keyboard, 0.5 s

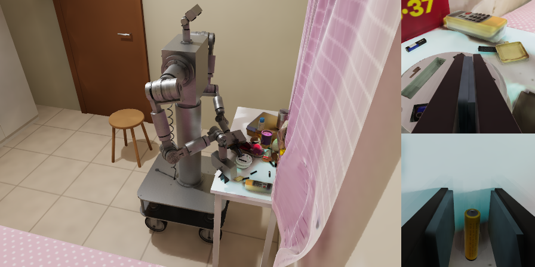R 130 1122 1205, 10 99 8, -61 0 79, 22. L 224 1070 1357, 38 31 -87, -92 1 -40, 0. Base. Camera 1138, 0 56 83, 100 0 0

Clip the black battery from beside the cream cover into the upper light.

R> d35 r33 w4 i3 e6 l5 x1
